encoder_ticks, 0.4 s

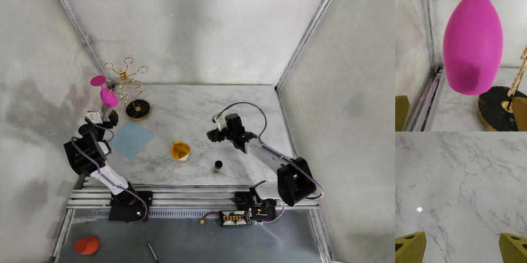R joints 28 77 44 -8 -11 -6, 325 -102 131, 58 49 -65, 63 -78 -4, 63. L joints 36 102 33 68 34 0, 411 479 167, 100 3 -1, 3 -100 2, 89. Camera -159 -6 948, 50 -1 -87, 0 -100 1
2369,2925,2550,1954,1928,1975,63,2463,3209,2428,2821,2432,2046,89

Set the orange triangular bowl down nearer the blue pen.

2535,3135,2924,1518,1807,1887,48,2463,3215,2438,2809,2456,2057,88
